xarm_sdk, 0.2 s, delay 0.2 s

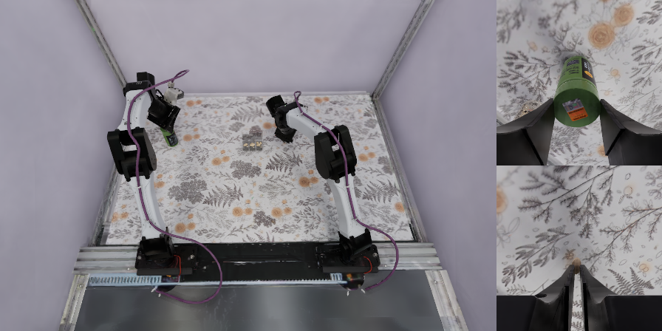R 473 -136 33, 40 -29 -87, -57 -82 2, 9. L 492 352 106, 32 -21 -92, -57 -82 -1, 49. Camera -196 25 966, 51 0 -86, -1 -100 -1
right.set_servo_cartesian([473.0, -135.6, 33.3, 178.7, -29.4, -33.8])
right.set_gripper_position(88)
left.set_servo_cartesian([492.1, 351.5, 105.6, -179.6, -22.4, -35.1])
left.set_gripper_position(481)

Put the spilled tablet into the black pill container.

right.set_servo_cartesian([474.9, -130.9, 44.3, 180.3, -30.1, -33.9])
right.set_gripper_position(45)
left.set_servo_cartesian([491.0, 349.7, 104.8, -179.7, -22.1, -35.3])
left.set_gripper_position(59)
